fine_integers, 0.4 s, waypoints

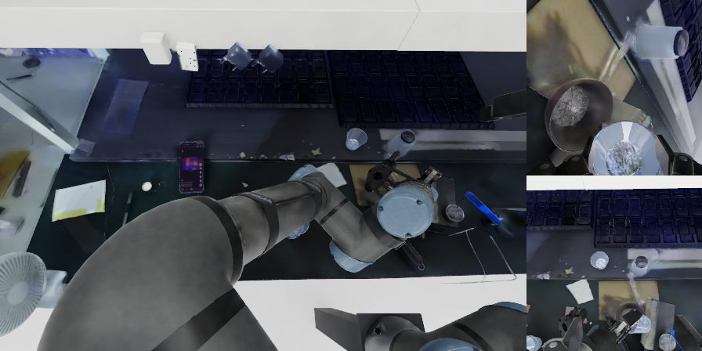R 376 -356 399, 46 1 -89, 2 -100 -1, 88. L 371 -385 103, 41 -59 -70, 55 -46 70, 61. Camera 138 19 691, 42 -1 -91, 0 -100 1
37575,-35614,39894,-30430,-230,-7422,8758,37144,-38475,10289,21700,9170,2045,6077

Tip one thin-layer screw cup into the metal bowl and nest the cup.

37575,-35614,39896,-30430,-229,-7422,8760,37373,-39239,9199,20517,10445,-2820,2997
